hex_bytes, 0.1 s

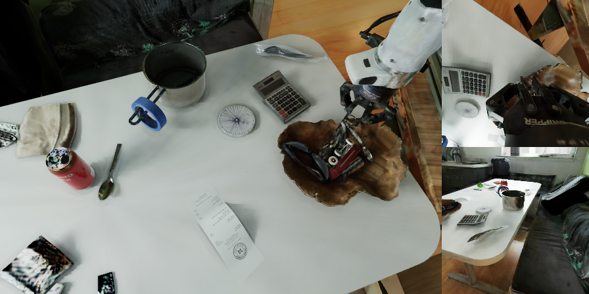R 341 624 404, -1 100 -1, 74 1 -67, 29. Camera 680, -1 89 46, 100 1 0

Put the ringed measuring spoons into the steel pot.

8477ED7BC800800800FF3
